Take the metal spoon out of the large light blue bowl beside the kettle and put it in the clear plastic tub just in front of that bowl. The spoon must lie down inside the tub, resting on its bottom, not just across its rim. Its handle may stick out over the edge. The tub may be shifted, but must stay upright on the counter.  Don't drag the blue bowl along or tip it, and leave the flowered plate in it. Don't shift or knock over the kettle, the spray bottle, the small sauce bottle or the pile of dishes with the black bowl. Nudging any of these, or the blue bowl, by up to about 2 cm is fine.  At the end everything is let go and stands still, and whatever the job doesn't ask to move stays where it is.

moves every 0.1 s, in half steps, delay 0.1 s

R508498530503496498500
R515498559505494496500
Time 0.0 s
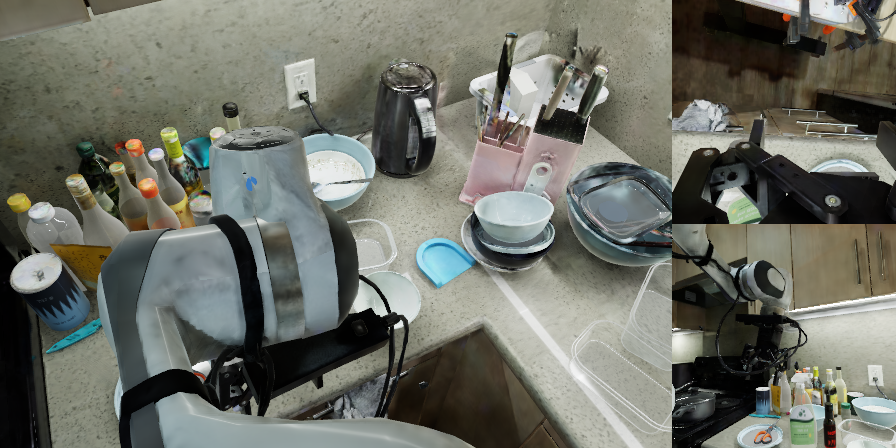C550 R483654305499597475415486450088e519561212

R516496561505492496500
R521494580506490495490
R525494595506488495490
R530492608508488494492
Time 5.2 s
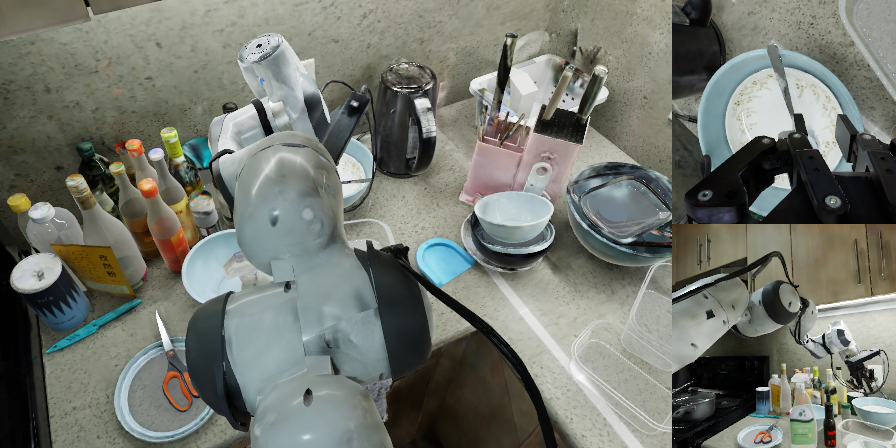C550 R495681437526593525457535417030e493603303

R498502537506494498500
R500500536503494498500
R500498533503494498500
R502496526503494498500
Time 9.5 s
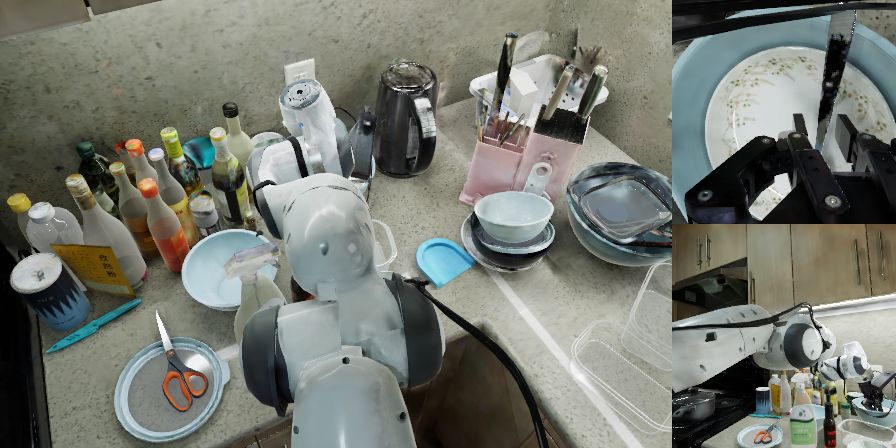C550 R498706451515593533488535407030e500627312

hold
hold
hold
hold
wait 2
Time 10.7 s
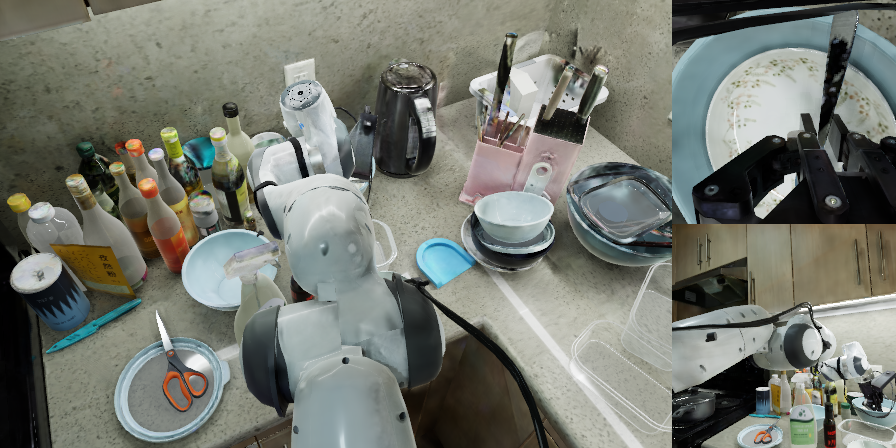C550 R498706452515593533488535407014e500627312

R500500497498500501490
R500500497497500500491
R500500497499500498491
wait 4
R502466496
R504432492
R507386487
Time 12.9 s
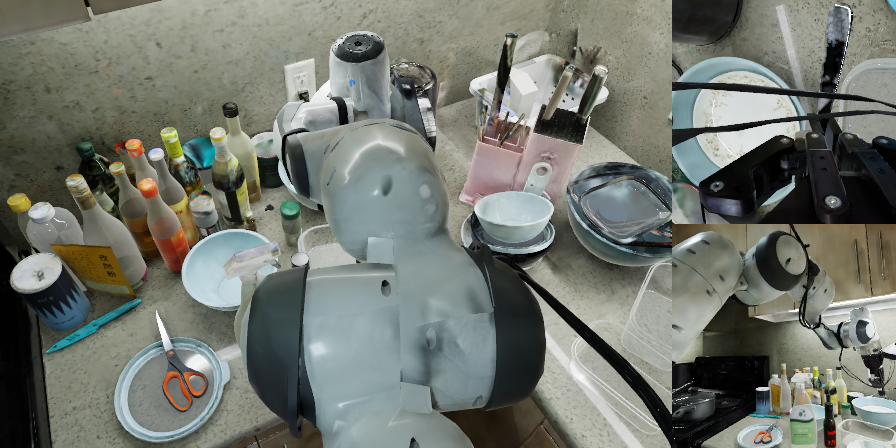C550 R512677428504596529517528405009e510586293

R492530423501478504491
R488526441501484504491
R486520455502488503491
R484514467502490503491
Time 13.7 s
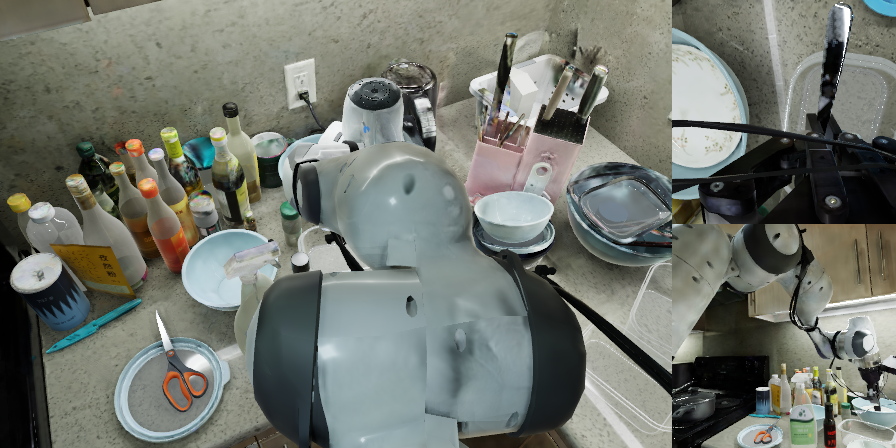C550 R512688415500597526529525407009e512581288

R488502484504494505491
R487500487505494504491
R487496490505496504491
R487492493504498502491
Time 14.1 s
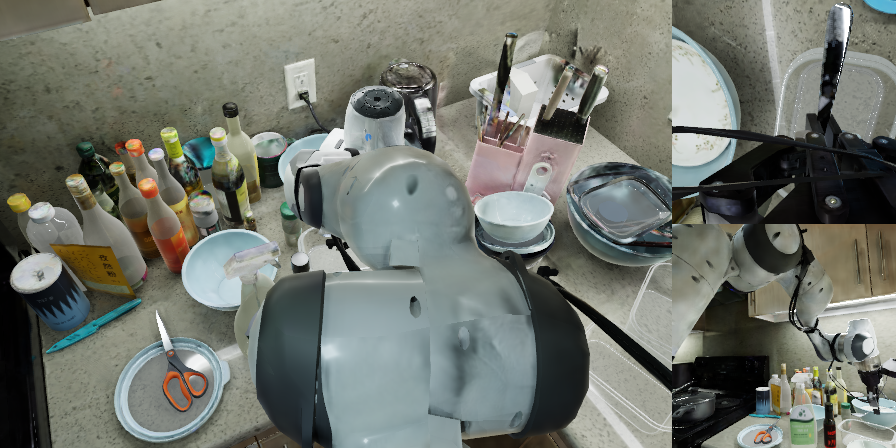C550 R512690413499597526530525408009e513580288

R488488494
R488486497
R488486497
R488486497
R492488496
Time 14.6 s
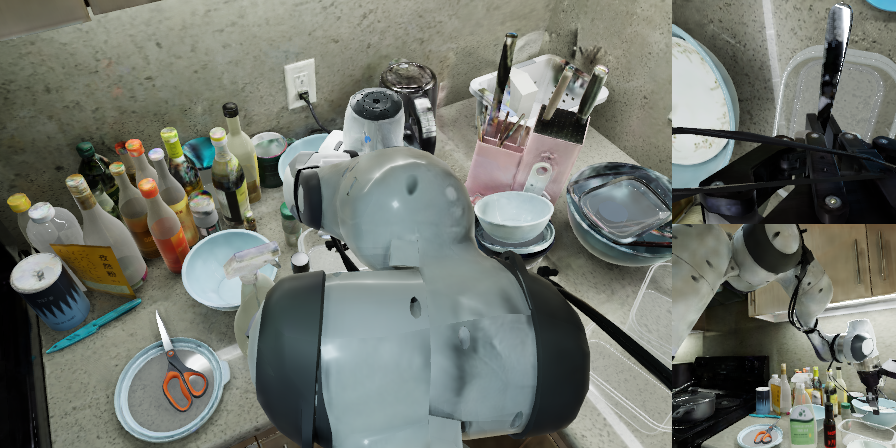C550 R511690413498597526531525408009e513580287

R496492495
R500496497
hold
hold
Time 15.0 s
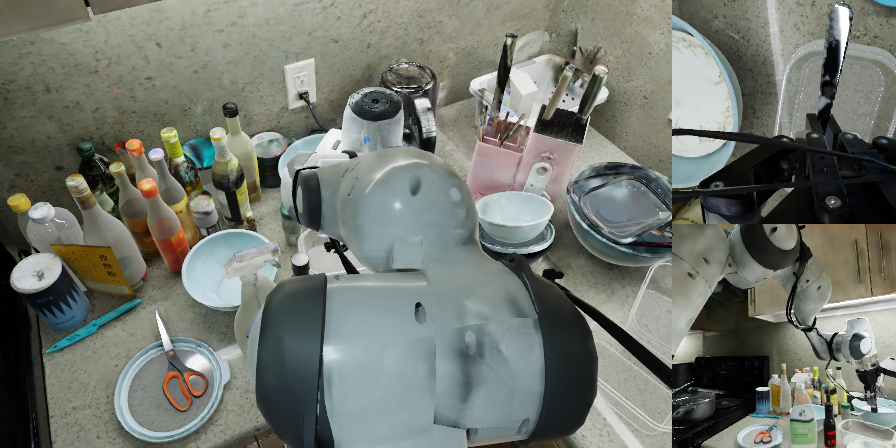C550 R510689412498596527531527409009e513579286

hold
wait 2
R497532500
R496562498500504500491
R496562498
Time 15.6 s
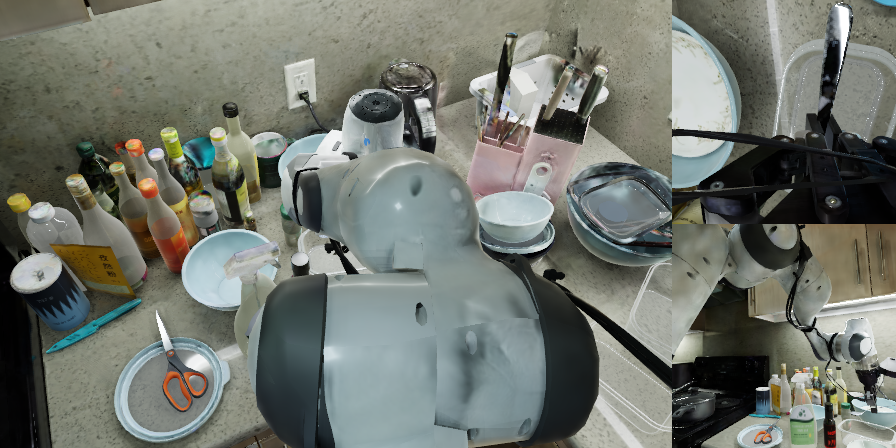C550 R510690412498596527531527409009e513579286

R496576501500506500491
R498576504502506499491
R496572505502506499491
R498560507500506497491
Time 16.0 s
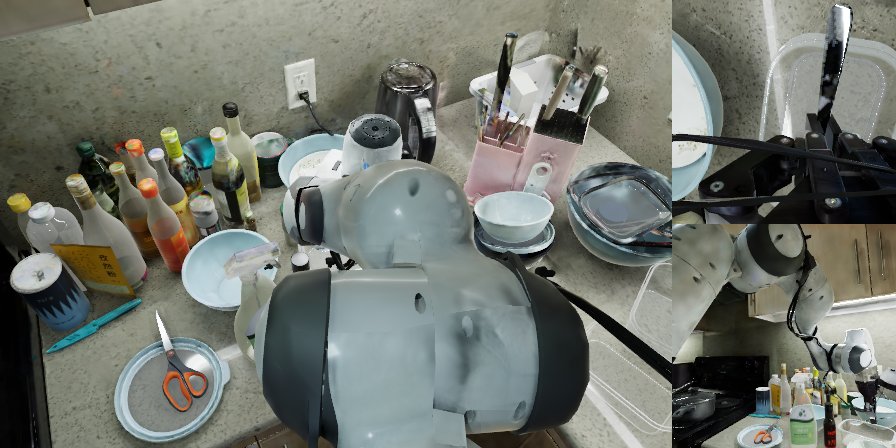C550 R509700410497596528529527408009e513582289

R499552508
R502542509
R503538510
R506534511
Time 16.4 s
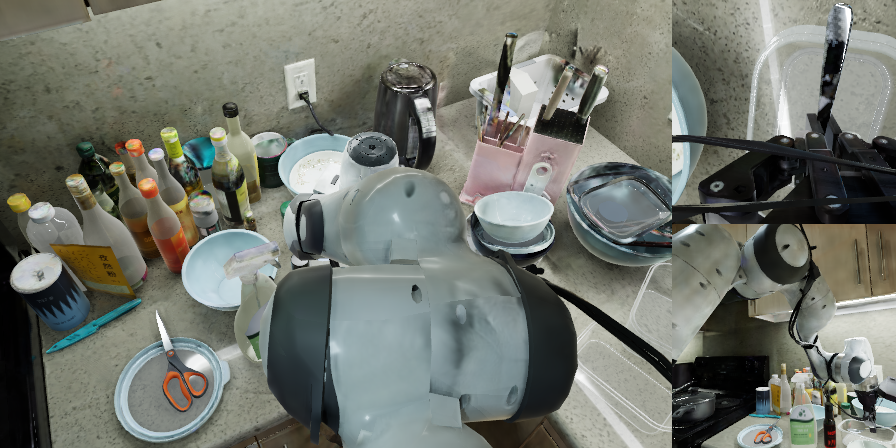C550 R509707410497596527528527408009e514585292

R506532511
R506530511
R504528512
R504528512
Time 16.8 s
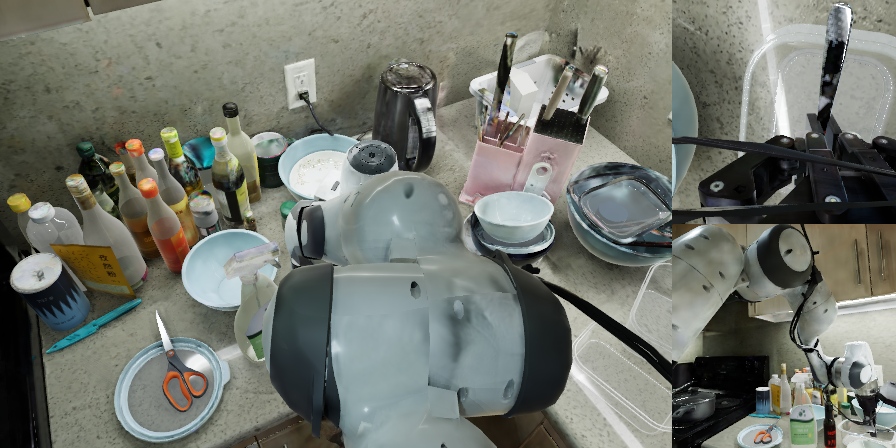C550 R509710410497596527528527408009e514586293

R504524512
R505518514
R505514514
R505510514
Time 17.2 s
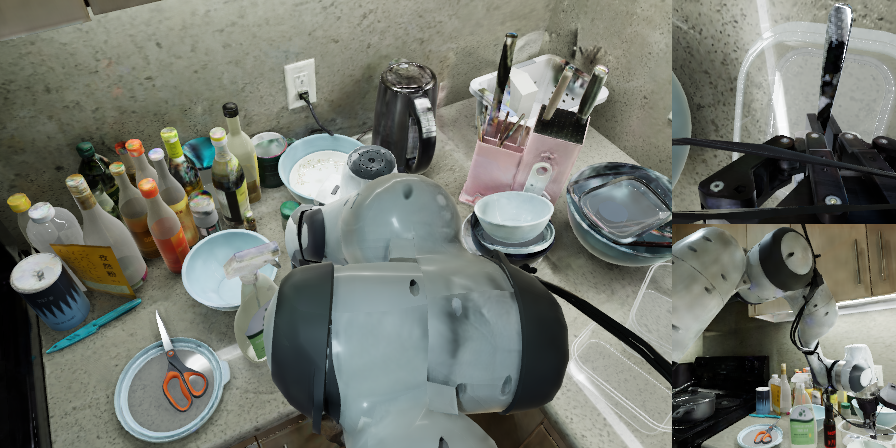C550 R509712409497596527528527408009e514587294

R505510514
R505510514
R503508513
R500506513
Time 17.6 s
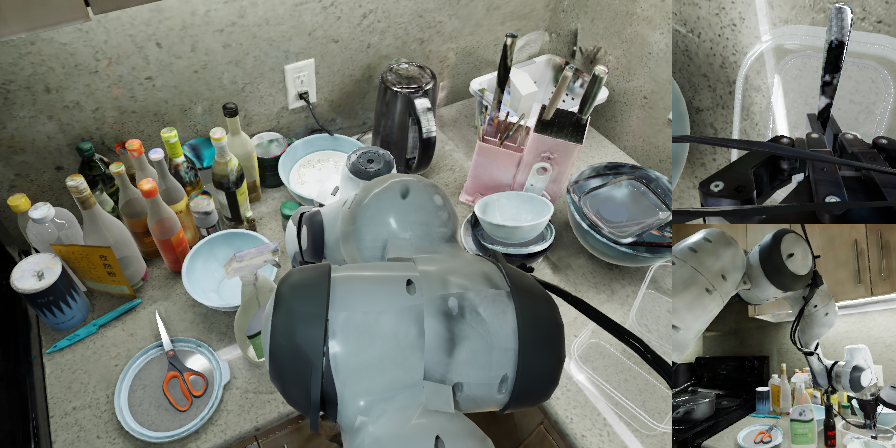C550 R509713410498596527528527408009e513588294

R500504510
R502502506
hold
hold
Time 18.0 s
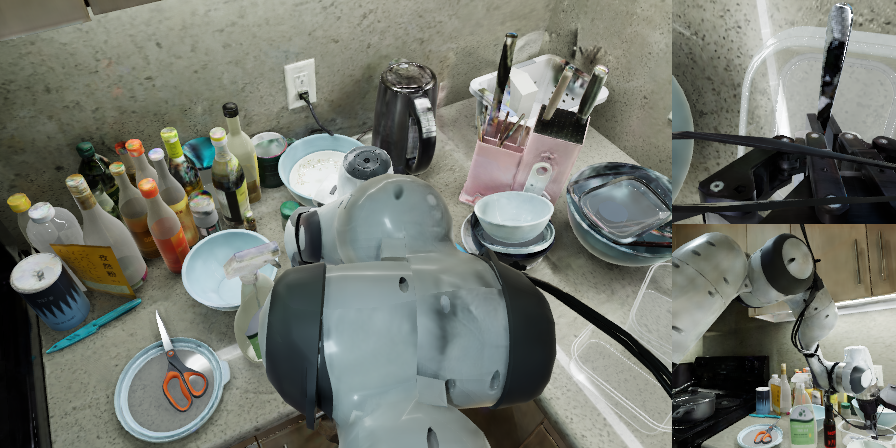C550 R509714411499596528527527408009e512589295

hold
hold
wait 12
R500500497498500501525
R500500497498500501525
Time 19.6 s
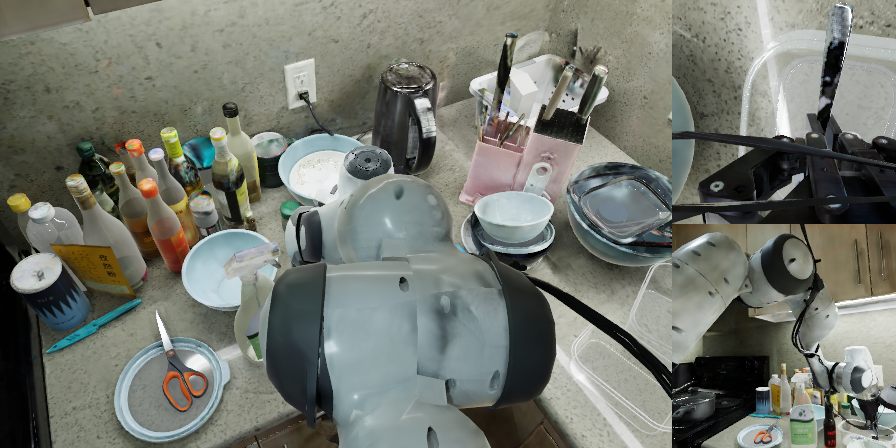C550 R509714411499596528527527408009e513589296

R499500498498500501524
R497498500501500502516
R496496501501498502507
R496496501
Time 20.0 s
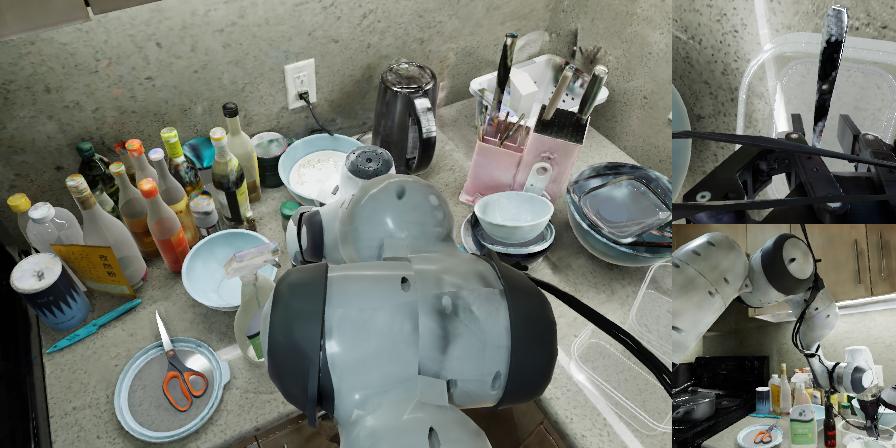C550 R510714411499596527527527407033e513589295

R497498500
R498498501
hold
hold
hold
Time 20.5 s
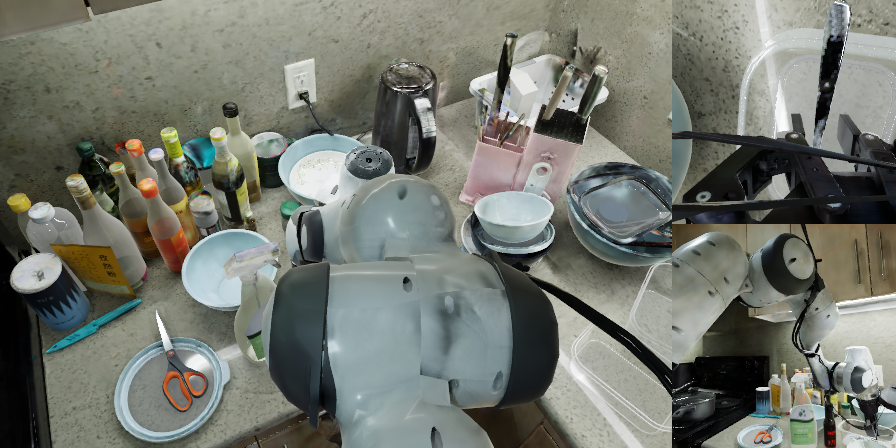C550 R509714411498596527527527408033e513589295

hold
R500466497
R501432494
R503390488500502500522
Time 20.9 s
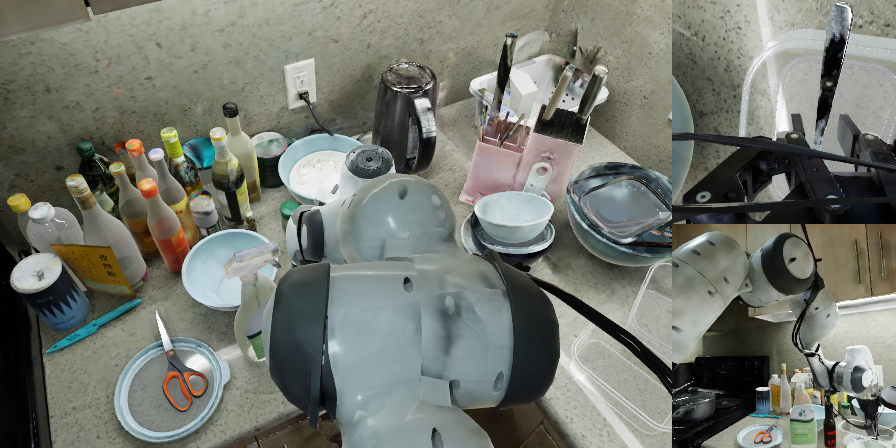C550 R509712412498596528528527408033e513588294

R505360476497502500522
R506346465497502500540
R507342460496502501540
R504392462496500501535
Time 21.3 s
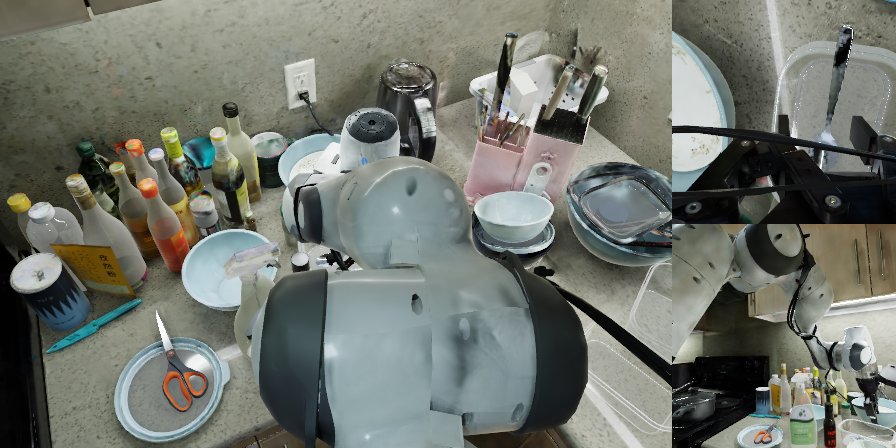C550 R510692412499596529528529408057e513580287

R500444467496500501526
R498488474496500501518
R495512481495502504509
R497514487
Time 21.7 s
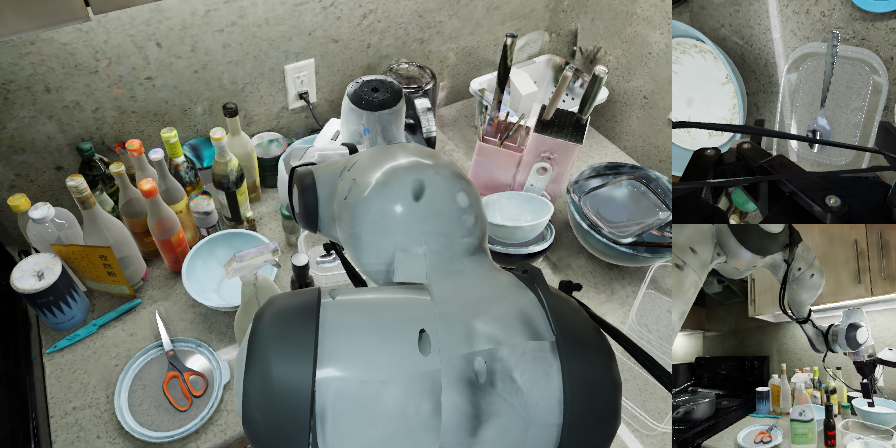C550 R511680409500596529528528408087e512574280

R498508491
R499504496
hold
hold
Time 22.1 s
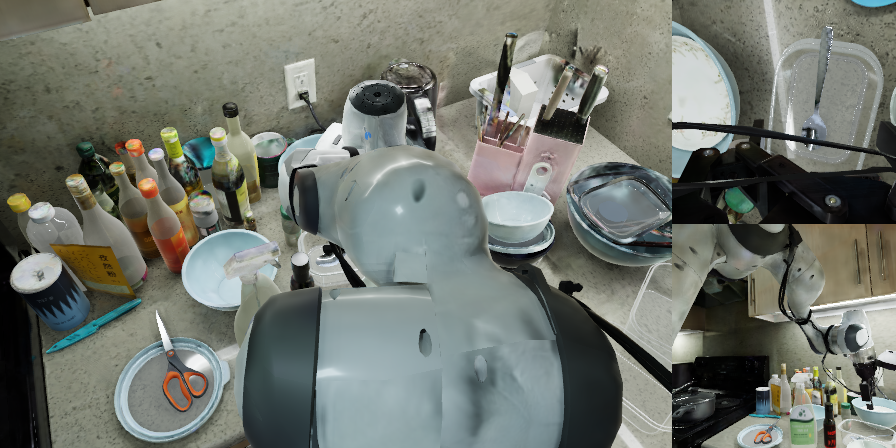C550 R511682408499596528527527408088e513574280

hold
hold
hold
hold
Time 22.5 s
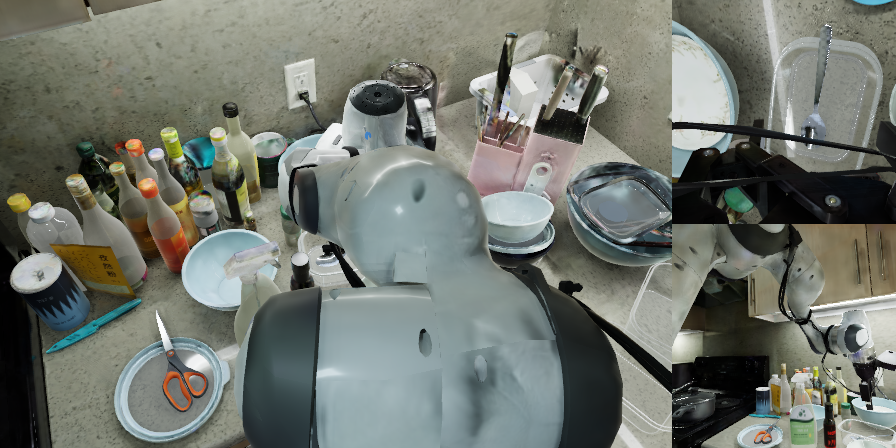C550 R511682408498596528527527408088e513574280

hold
hold
hold
hold
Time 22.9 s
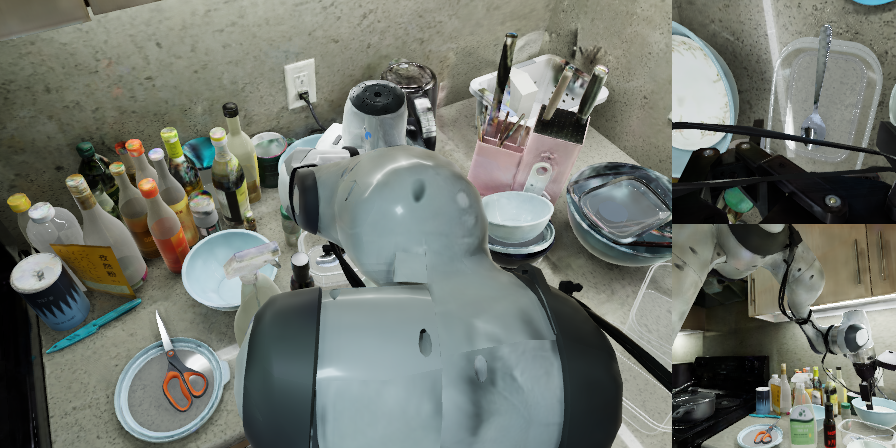C550 R511682408498596528527527408088e513574280

hold
hold
hold
hold
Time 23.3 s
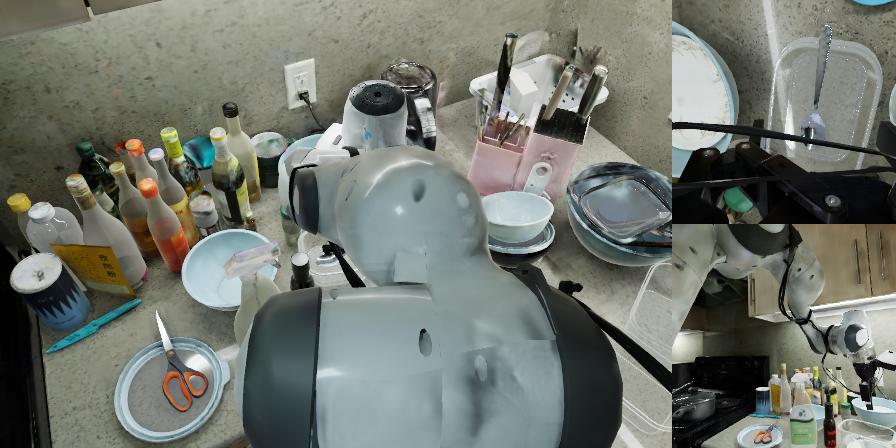C550 R511682408498596528527527408088e513574280

done
